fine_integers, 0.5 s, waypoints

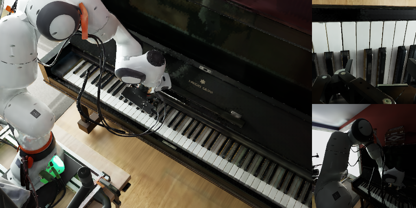R 423 -143 34, -1 21 -98, -4 98 21, 88. Camera -238 -695 1240, 47 34 -81, 59 -81 0
42320,-14260,3429,624,-31210,-3326,8838

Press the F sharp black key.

42938,-14673,1018,630,-31236,-3327,8835
